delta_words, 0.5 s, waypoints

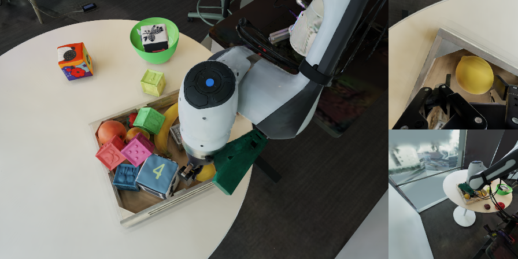R 18 613 208, 0 100 0, -63 0 -78, 71. Camera 648, 0 89 45, 100 0 0

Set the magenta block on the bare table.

R left 4 up 58 away 5 ccw 3 tipleft 1 open 6
